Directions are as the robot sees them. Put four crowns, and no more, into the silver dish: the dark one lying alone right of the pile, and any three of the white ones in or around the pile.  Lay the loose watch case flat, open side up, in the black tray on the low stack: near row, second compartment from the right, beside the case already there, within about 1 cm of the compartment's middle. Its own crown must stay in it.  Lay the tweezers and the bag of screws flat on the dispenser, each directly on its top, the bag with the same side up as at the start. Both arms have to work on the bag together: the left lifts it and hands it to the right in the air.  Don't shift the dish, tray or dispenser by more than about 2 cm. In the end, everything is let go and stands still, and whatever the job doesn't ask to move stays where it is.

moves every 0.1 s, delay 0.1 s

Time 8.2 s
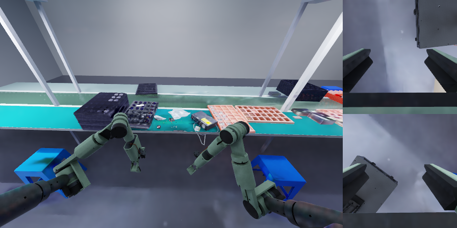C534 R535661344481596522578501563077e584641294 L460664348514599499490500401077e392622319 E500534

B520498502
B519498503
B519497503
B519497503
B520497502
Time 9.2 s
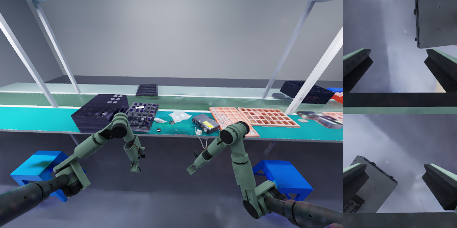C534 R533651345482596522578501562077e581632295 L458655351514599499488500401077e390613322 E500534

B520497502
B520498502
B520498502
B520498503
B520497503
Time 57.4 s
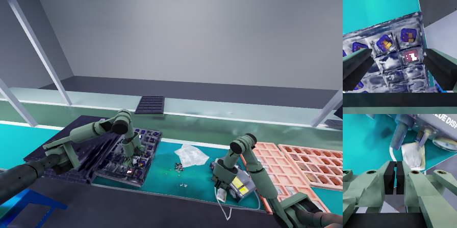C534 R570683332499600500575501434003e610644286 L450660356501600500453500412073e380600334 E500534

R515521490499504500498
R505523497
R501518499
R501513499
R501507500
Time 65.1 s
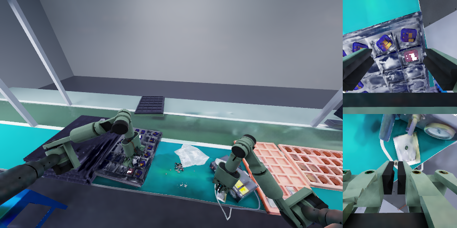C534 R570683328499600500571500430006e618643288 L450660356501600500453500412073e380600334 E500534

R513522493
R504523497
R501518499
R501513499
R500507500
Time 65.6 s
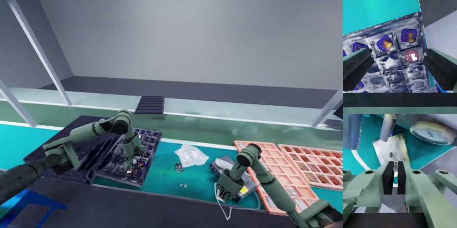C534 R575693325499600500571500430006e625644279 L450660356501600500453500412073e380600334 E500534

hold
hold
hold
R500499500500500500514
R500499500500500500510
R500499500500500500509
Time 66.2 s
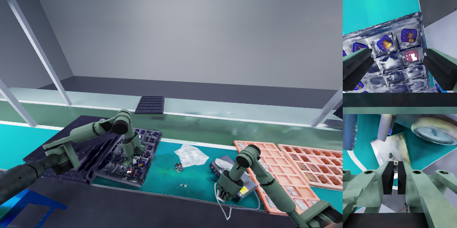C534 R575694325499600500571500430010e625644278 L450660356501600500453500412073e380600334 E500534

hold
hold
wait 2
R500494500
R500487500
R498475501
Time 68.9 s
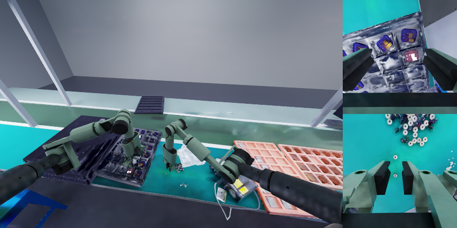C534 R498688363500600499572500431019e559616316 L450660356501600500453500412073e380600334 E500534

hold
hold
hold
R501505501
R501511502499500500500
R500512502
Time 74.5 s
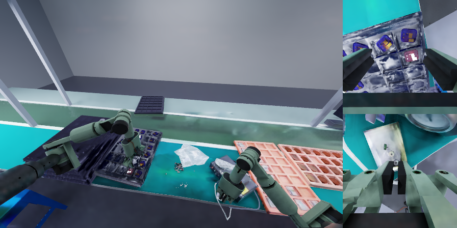C534 R574694322499600499571500430010e626644277 L450660356501600500453500412073e380600334 E500534

hold
hold
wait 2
R500493500
R500487500
R497475502
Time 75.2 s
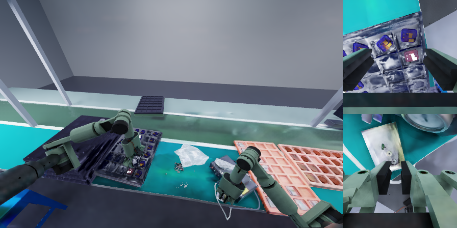C534 R574693321500600499571499430015e625644278 L450660356501600500453500412073e380600334 E500534

R494466503
R477474511501499501500
R462485518501498501500
R450493522500497500500
R445497525500496500500
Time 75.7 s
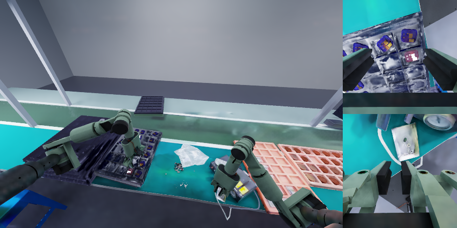C534 R563682326499600499573500432015e613642289 L450660356501600500453500412073e380600334 E500534

R443498526500496500500
R443499525501497500500
R443499525501497501500e451486519
R443498525500496501500
R443498525500496500500
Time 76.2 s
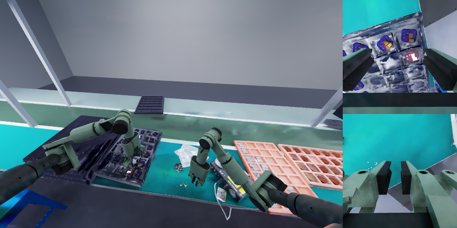C534 R534682339499600499577500436015e589636302 L450660356501600500453500412073e380600334 E500534

R443498525501496500500
R443498525500496500505
R443498525500496500505
R448498523501497500500
R453499521501497500500
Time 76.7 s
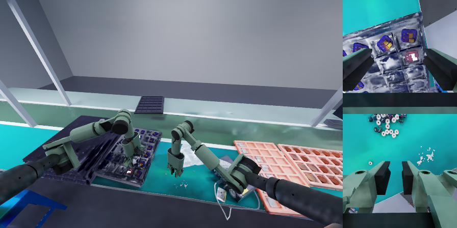C534 R504682351499600499581500441019e566624311 L450660356501600500453500412073e380600334 E500534

R468508514
R481516508
R492517503e498495503
R498512501e503499503
R500505500
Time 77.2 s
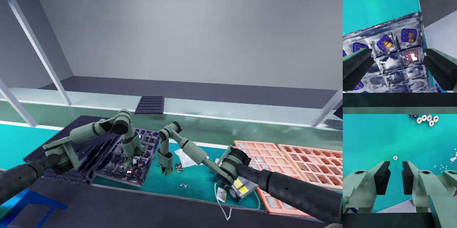C534 R491688355499600499583500444019e556615314 L450660356501600500453500412073e380600334 E500534

hold
hold
hold
R501505501
R501510502499499500500
R501512501
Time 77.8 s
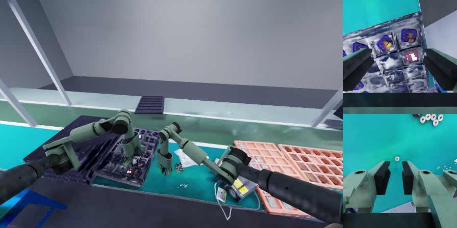C534 R491690356499600500582500443019e557615314 L450660356501600500453500412073e380600334 E500534

R501512501
R500509500
R500505499
hold
hold
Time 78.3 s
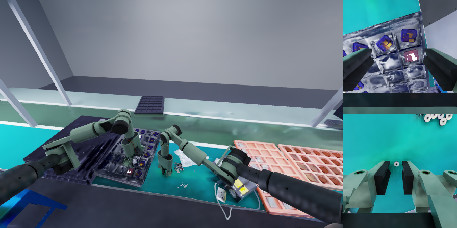C534 R492695357499600499582500443019e557616314 L450660356501600500453500412073e380600334 E500534

hold
hold
R499500499
R499499498
R499499498
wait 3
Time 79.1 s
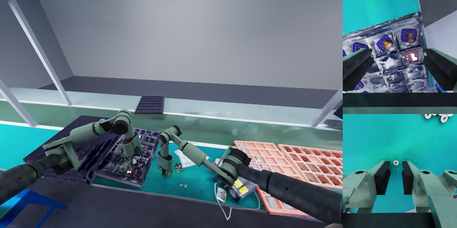C534 R492695356499600499583500443019e557616314 L450660356501600500453500412073e380600334 E500534

hold
R500500500500500500482
R500500500500500500482
R500499500500500500490
R500499500500500500496
hold
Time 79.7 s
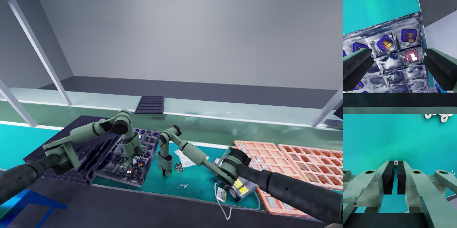C534 R492695356499600499583500444006e557616314 L450660356501600500453500412073e380600334 E500534

hold
R500493500
R500486500
R505477498500502500496
R510470497500504500496
R529479491500510500496
R545489484500517500496
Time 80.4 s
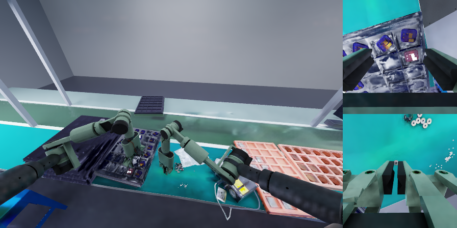C534 R495685354499600499580500440006e560617314 L449660356501600500453500411073e380600334 E500534

R556498479500520500496
R558500478500521500496
R560501478500521500496e545528480
R560500478500521500496e544524479
R560500478499521499496
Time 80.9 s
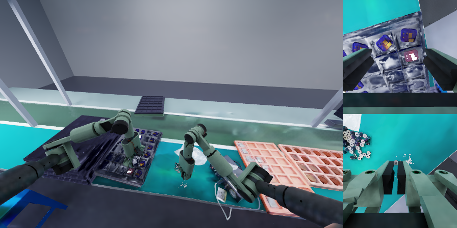C534 R524683345499600500552501414006e581633305 L450660356501600500453500412073e380600334 E500534

R559500478499522499496
R559500478500522500496
R560500478500521500496
R558500478500521500496
R555500479500520500496e527510465
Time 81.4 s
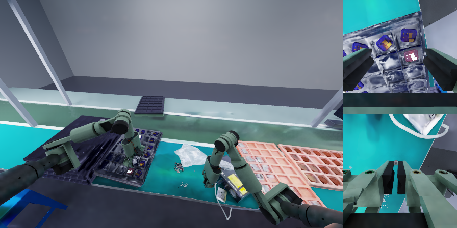C534 R555682334498600500514500401006e600642291 L450660356501600500453500412073e380600334 E500534

R542509484500515499496e520508467
R530518488499511499496
R515522493499505500496
R505523498
R501519499
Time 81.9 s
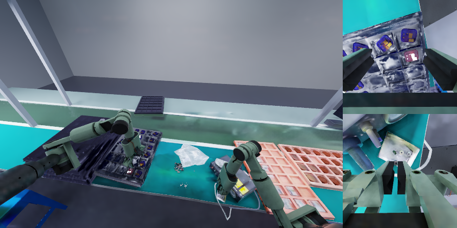C534 R572689329499600500493500400006e610646277 L450660356501600500453500412073e380600334 E500534

R501514499
R500507500
R500501500
hold
hold
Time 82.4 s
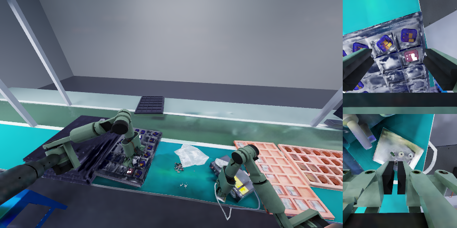C534 R572694329499600500492500400006e611647274 L450660356501600500453500412073e380600334 E500534

R500500500500500500514
R500499500500500500511
R500499500500500500509
hold
hold
hold
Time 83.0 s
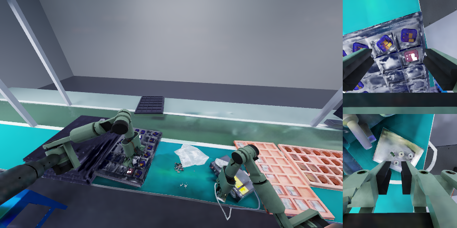C534 R572694329499600500492500400016e611646275 L450660356501600500453500412073e380600334 E500534

hold
R500493500
R500486500
R499473500501500500505
R498463500501500500505
R494468499500500500519
R492475498500501500516
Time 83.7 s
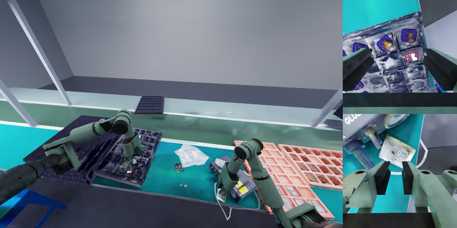C534 R572683328500600500493500400021e609645280 L450660356501600500453500412073e380600334 E500534

R491481498500500500527
R491484498500500500517
R492487498500500500522
R493489498500500501512
R496494499500500500508
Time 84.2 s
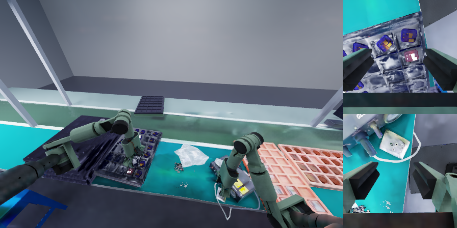C534 R568674327499600500493499400055e603644286 L450660356501600500453500412073e380600334 E500534

R499498500
hold
hold
hold
hold
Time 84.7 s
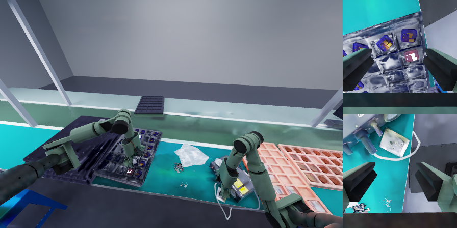C534 R567673327499600500493500400059e602644287 L450660356501600500453500412073e380600334 E500534

hold
hold
hold
hold
hold
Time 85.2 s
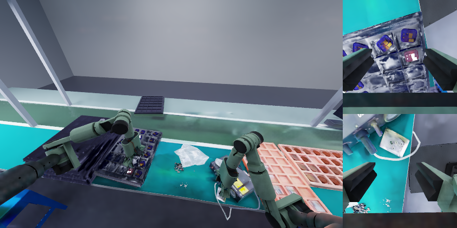C534 R567673327499600500493500400059e602644287 L450660356501600500453500412073e380600334 E500534

hold
hold
hold
hold
hold
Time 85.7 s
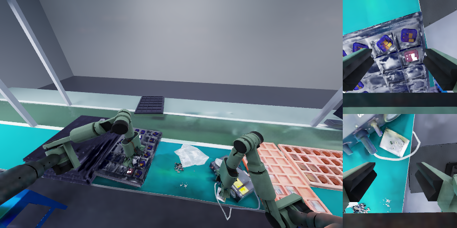C534 R567673327499600500493500400059e602644287 L450660356501600500453500412073e380600334 E500534

done
